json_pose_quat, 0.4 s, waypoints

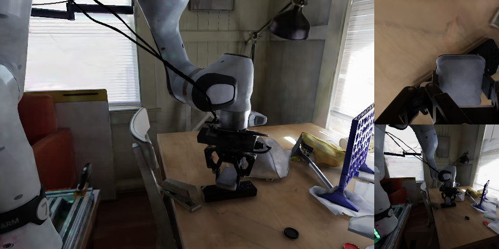R 472 159 62, -1 2 -100, -84 54 2, 55. Camera 264 -425 430, 15 94 -31, 99 -16 0
{"arm": {"position": [0.472, 0.159, 0.062], "rotation": [0.000, -0.479, 0.878, 0.010], "gripper": 0.055}}

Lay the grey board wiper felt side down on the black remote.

{"arm": {"position": [0.471, 0.160, 0.057], "rotation": [-0.001, -0.474, 0.881, 0.000], "gripper": 0.015}}
